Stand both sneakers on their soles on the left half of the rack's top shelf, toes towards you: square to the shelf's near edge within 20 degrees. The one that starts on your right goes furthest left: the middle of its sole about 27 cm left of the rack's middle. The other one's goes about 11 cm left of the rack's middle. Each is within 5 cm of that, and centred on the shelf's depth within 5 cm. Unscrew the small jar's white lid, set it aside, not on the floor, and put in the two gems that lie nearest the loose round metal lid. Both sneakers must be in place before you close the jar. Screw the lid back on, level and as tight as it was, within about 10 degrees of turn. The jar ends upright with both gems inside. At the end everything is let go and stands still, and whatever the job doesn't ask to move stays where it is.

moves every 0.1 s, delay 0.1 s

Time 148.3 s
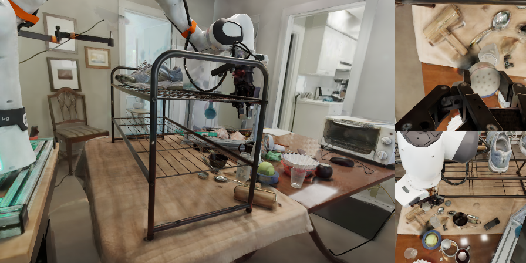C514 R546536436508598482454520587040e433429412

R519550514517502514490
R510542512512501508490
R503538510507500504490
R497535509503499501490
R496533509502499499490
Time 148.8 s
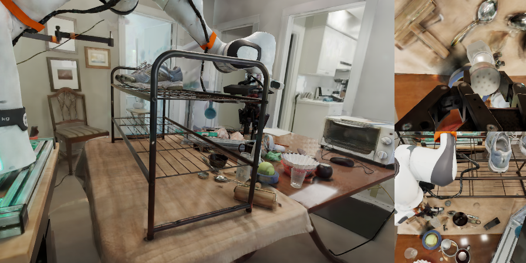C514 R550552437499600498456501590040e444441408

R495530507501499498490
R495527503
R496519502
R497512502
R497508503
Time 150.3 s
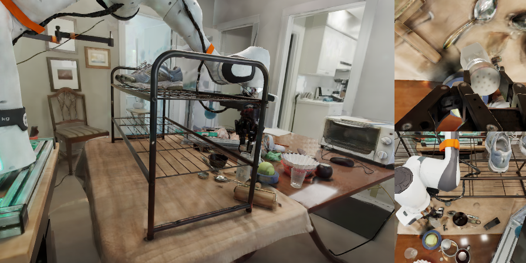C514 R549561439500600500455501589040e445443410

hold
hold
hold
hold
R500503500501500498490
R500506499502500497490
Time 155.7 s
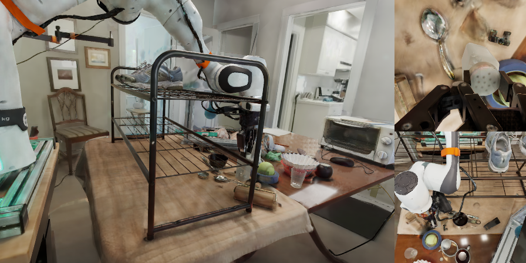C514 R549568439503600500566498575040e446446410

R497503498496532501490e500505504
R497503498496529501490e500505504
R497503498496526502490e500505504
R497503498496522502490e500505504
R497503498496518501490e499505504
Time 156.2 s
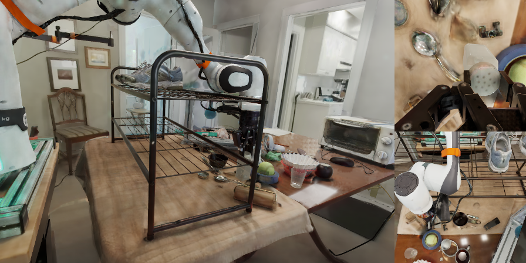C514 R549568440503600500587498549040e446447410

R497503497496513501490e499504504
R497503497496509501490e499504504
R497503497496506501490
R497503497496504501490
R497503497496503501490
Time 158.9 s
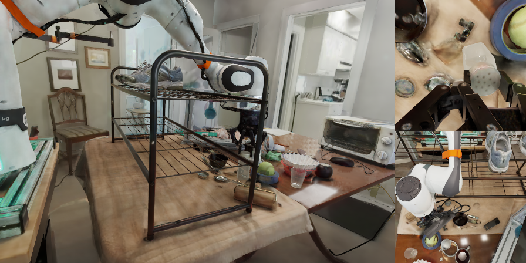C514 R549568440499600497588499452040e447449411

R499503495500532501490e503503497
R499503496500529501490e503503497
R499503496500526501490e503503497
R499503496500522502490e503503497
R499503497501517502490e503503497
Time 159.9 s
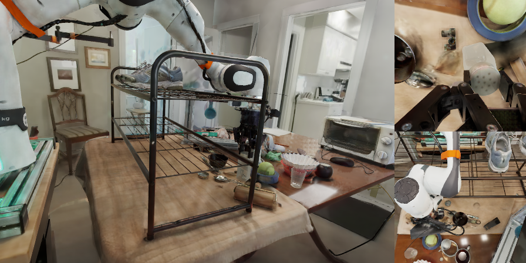C514 R549568440497600497561499421040e447450411

R500503499
R500503499
R500503498
R500503498
R500502498
R500501499
R500500500
R500500500501500501529
R500500500501500501529
R500500500501500501529e499501502
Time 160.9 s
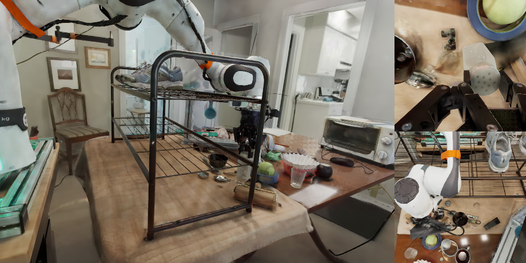C514 R549569440497600497561499420048e447450411

R501498501501500500522e499501502
R503494502502500500513
R503492503
R502493502
R501495501
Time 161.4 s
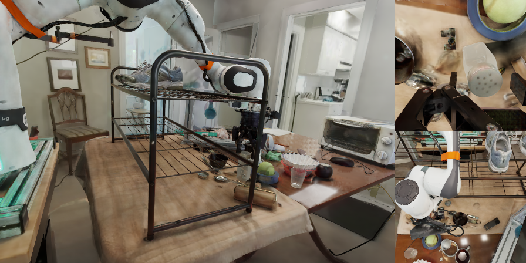C514 R550569440497600497560500420070e448451411

R499497500
R498499500
R498499500
R498499499
R498500499
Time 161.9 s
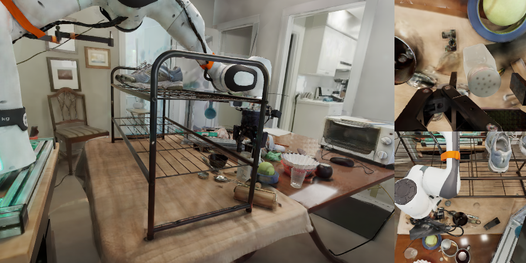C514 R550568440496600498561500420070e448451411

R498499499500490500500
R498499499501480500500
R498498499501464499500
R498496499502452499500
R499495499502444498500
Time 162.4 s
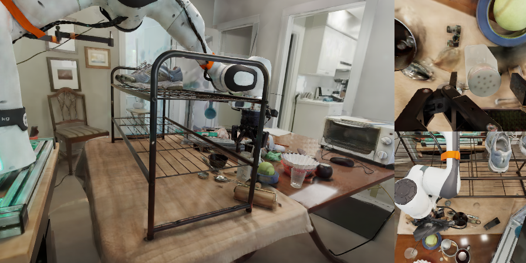C514 R549568440496600497582502442070e448450410

R501493499503441497500
R501494499504440497500
R500495499504440498500
R500498499506441499500
R500501500509443500500
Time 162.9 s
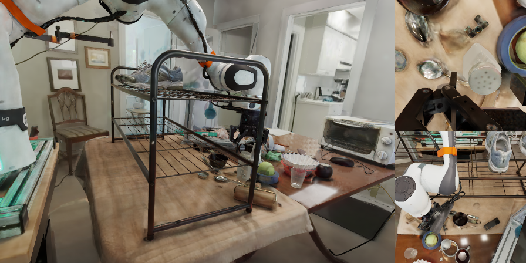C514 R549567440497600500599503516070e450448405

R501502500513445503500
R502502500515447505500
R503511499520460511500
R506520500523472516500
R511528501520485515500
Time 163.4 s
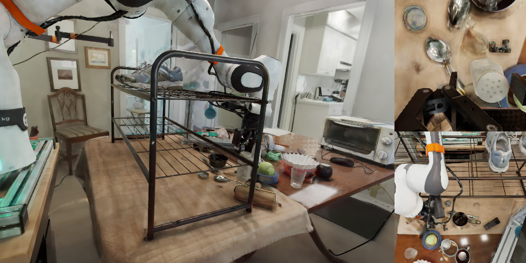C514 R545569439478596516569504572070e455456395

R515534503517494511500
R516528504511499506500
R513519505506501502500
R513509505503502500500
R511501504502502499500
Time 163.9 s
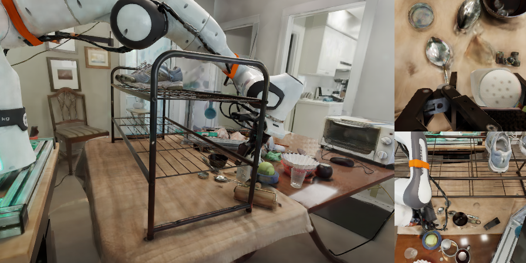C514 R546577440469592525566502575070e459472391

R510498501
R508499500
R507501499
R504502498
R503502497
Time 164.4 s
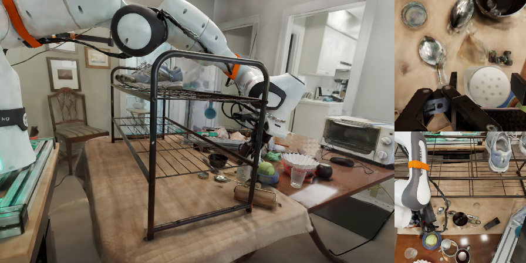C514 R548576441470591527566500575070e459475391

R501501497
R500500498
hold
hold
hold
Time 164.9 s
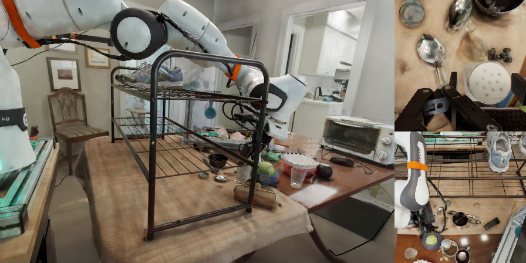C514 R549577440470591527567500574070e459476391

hold
hold
hold
R499499499500500500460
R499499499500500500460
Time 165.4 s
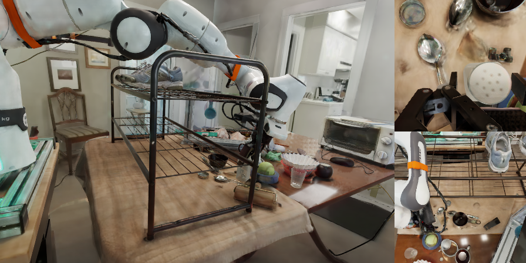C514 R549577440470592527567500574062e459476391

R499499499500500500460
R499499499500500500460
R499499499500500500460
R499499499500500500460
R500499499500500500460
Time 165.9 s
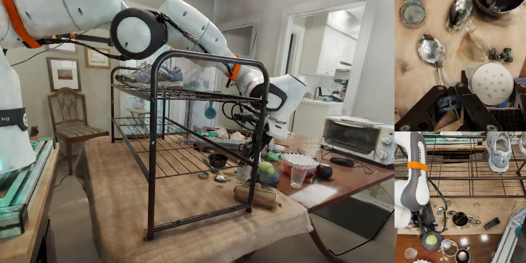C514 R548577440470592527567500574046e459476391

R500499499500500500460
hold
hold
hold
hold
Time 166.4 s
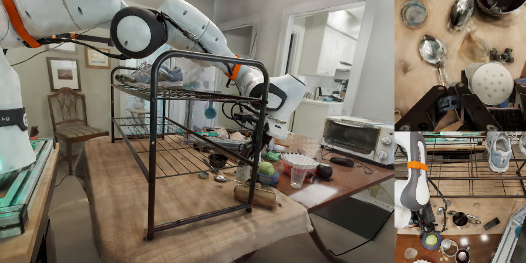C514 R549575440470592527567500574046e459473390

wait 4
R501490501
R501479501
R500462501
R499449500
R491439510497497500490
R483433520493494499490
R474427532490492498490
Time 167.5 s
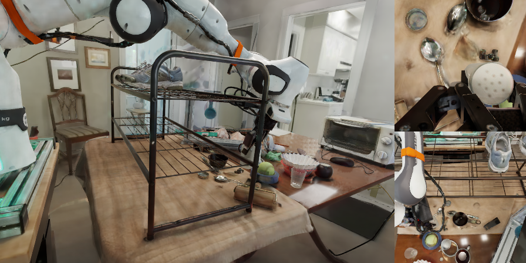C514 R550559442473593526566498575046e458463392

R468423539487490497490
R463418539486491496490
R461416535486492495490
R457415528488494495490
R455416523490495496490
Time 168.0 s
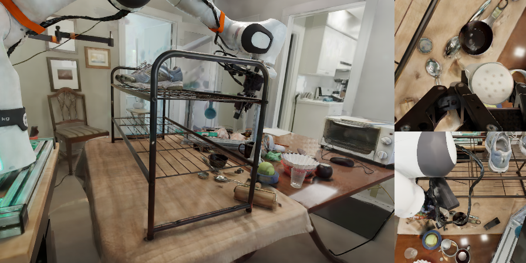C514 R539528460477597511557504582046e449443399

R448418517492497497490
R444420513493498497490
R435425507495499498490
R428428503495499499490
R418436496496498501490
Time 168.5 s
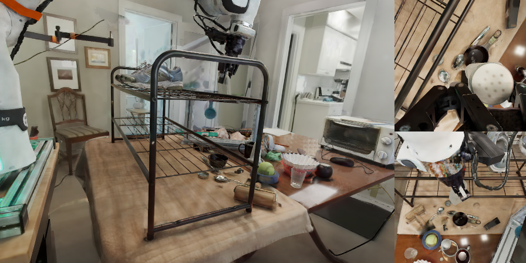C514 R520497468481598504555507584046e432421399

R410442493497497502490
R403453487497494503490
R399461483498491504490
R396472477498487504490
R395479473498483504490
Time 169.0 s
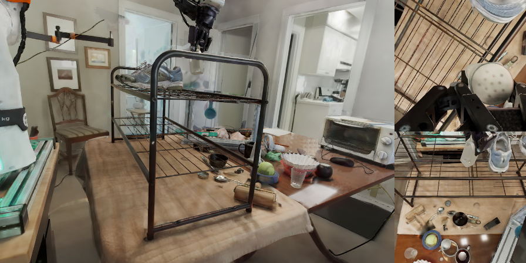C514 R484478463479598496546513588046e406403391

R395489469499476505490
R396496467500472505490
R398506466500466506490
R400512466501461507490
R403521467501453508490
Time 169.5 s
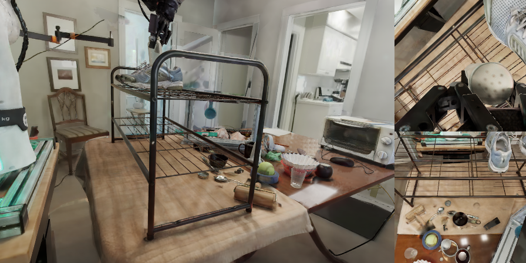C514 R450478452475596484515520597046e383396381

R405528468501447509490
R412537471499440510490
R419543474498435511490
R434551479496432511490
R447556484495430510490
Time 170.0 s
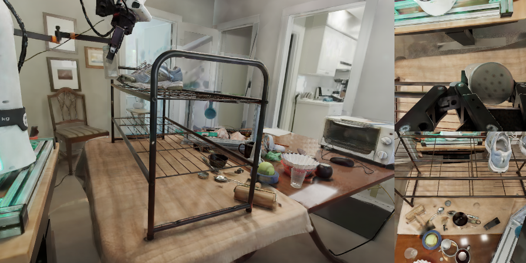C514 R416494439480591463444520580046e368396371

R458564488493429510490
R465569492491428511490
R472576494489428511490
R477583497487428512490
R485588499487431512490
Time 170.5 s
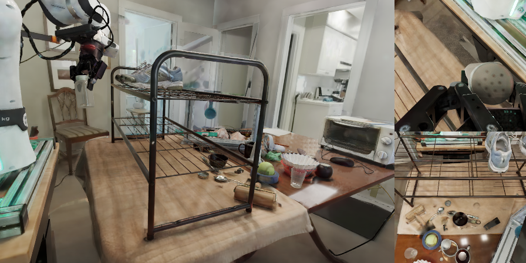C514 R402525429516583446401516496046e370396376

R489592502487433513490
R500588508491441513490
R508583514494449514490
R515570518498460514490
R520560520500468513490
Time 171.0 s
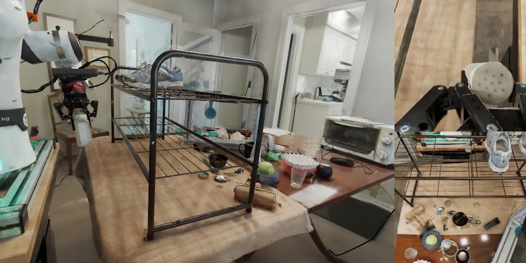C514 R405553426542580458424505435046e381398392

R520551523503480512490
R517545525506489512490
R514539527507495511490
R515534530508497510490
R515528531508498509490
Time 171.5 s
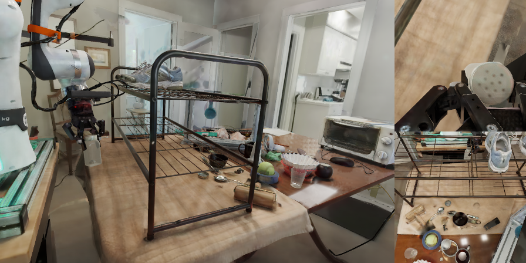C514 R412568428538587468437499422046e395403404

R515523530508498509490
R511516527506498506490
R508511523505499504490
R505507522504499502490
R504505521503499501490
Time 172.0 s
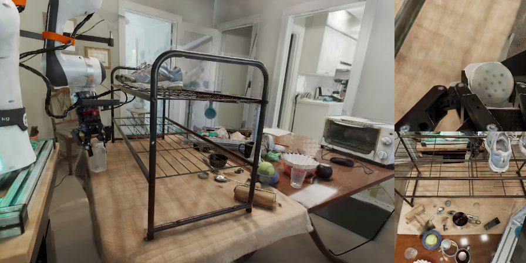C514 R414573430532591473438498422046e401406408

R505504521503499501490
R505504521503499501490
R504504517
R503504511
R501503505
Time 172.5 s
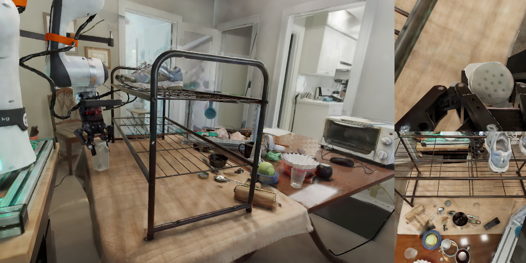C514 R416573435532592475438500421046e402407409

R500502501
hold
hold
hold
R500498499
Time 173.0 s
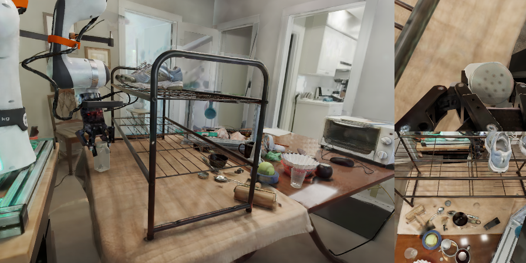C514 R416574435531592475438500421046e403407410

R500498499
R500498499
R500498499
R500498499
R500498499
R500498499
R500498499
R500498499
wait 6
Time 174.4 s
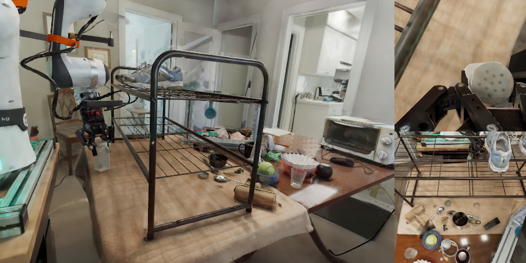C514 R416574435532592475438500421046e403407409

hold
R500504500
R500507500
R500510500
R499513500
R499513500
R499511502
R499509503499500501526
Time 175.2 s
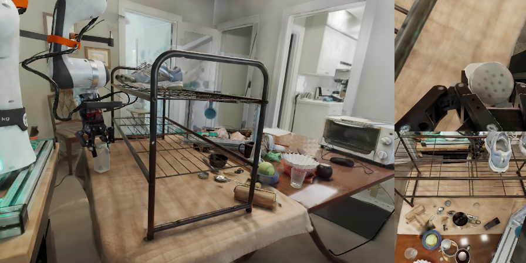C514 R416575434532592476438500421046e404408410

R500508505500500500526
R500508504500500500526
R500507504500500500519
R499507503499500501510
R498506502
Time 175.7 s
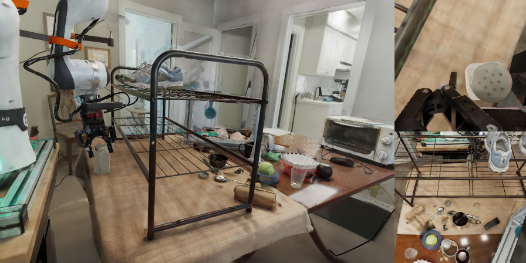C514 R416576435532592476438500421072e405409411

R498504502
R499502501
hold
hold
R500498499
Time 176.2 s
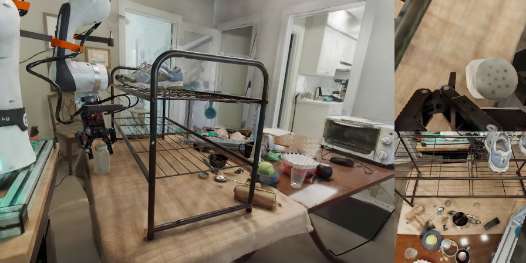C514 R416577435531592475439499421072e405410413

R500498499
R501498499
R501497498496500494500
R501496498492500489500
R500495498488501484500
R496496501487501482500
R494497502486501481500
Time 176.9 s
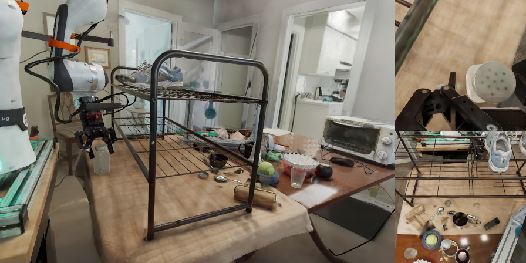C514 R417576435542585468439500421072e402411417

R493498502485501481500
R493499501484501482500
R493500501484502482500
R493501501484502482500
R493501501484502481500
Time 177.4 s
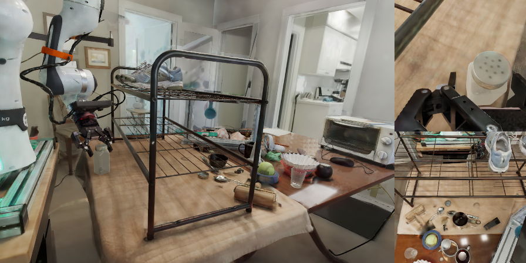C514 R416573436561566455440501420072e396419428

R493501501484502481500
R492502500484503481500
R492502500484503481500
R493502500484503481500
R494502500483503481500
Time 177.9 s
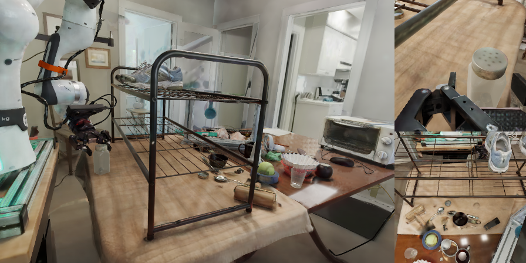C514 R415572437574541446441501420072e390433441

R495502499483503480500
R494502499485504482500
R494502499486504483500
R494502498490504488500
R495501498494504493500
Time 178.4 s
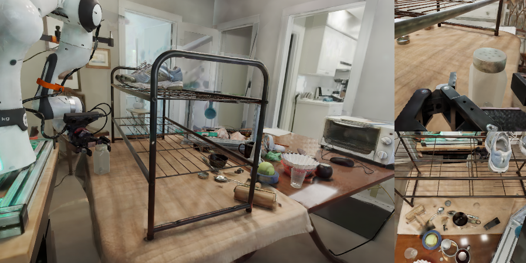C514 R414573438580515442441500419072e384447450

R495500497496504496500
R496497496497504498500
R496496495498504498500
R495496494498504499500
R496497495498503499500
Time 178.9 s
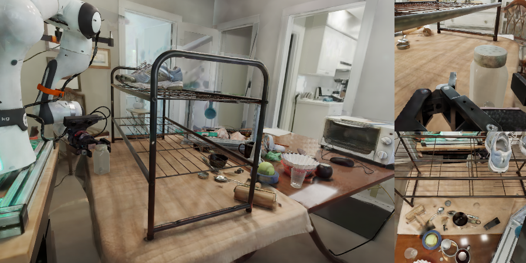C514 R414573438579512440439501421072e382452451

R497499497
R498500498
R498501499
hold
hold
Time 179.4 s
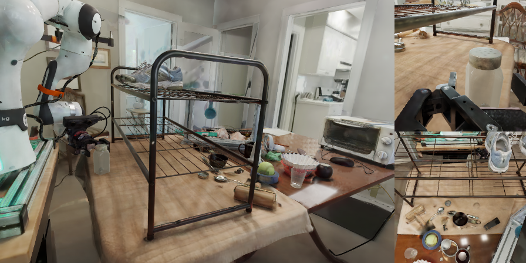C514 R413573437578510438438500422072e382452452

hold
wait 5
R502499498500500501491
R504499496500500501491
R504499496500500501460
R504499496500500501460
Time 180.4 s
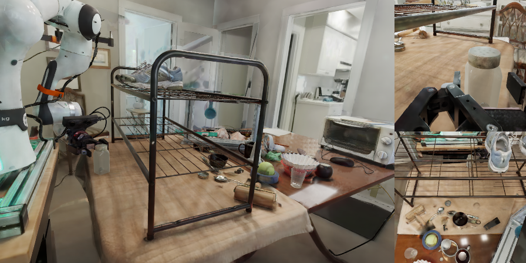C514 R413573437578510438438500422055e383453452

R503499496500500501460
R503499497500499501460
R502499498500499501460
R502500499501499501460
R501500501501499500460
